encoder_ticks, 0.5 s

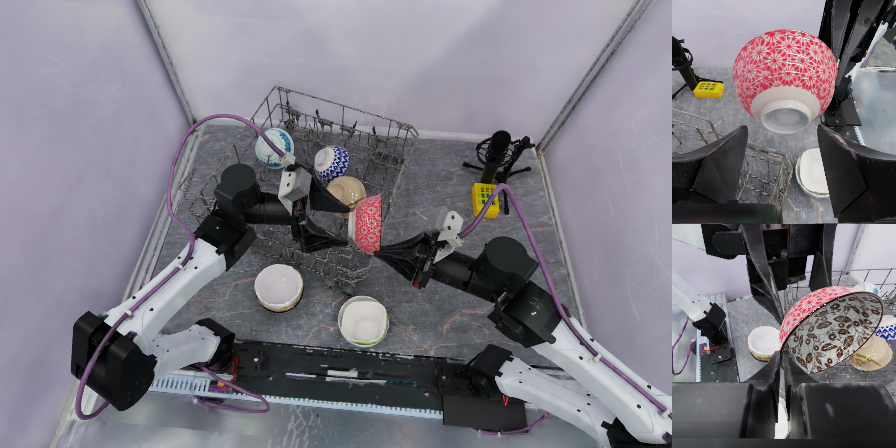R joints 50 44 48 -6 -20 0, 144 -33 342, 33 94 -2, 94 -33 -1, 4. L joints -25 62 49 14 63 -3, 203 39 328, 3 -100 1, -100 -3 4, 70. Camera -161 27 940, 51 4 -86, 9 -100 1
2619,2546,2597,1980,1819,2049,4,1760,2748,2604,2209,2765,2010,70

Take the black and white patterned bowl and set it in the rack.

2619,2546,2597,1980,1819,2049,0,1752,2747,2613,2229,2758,2001,71
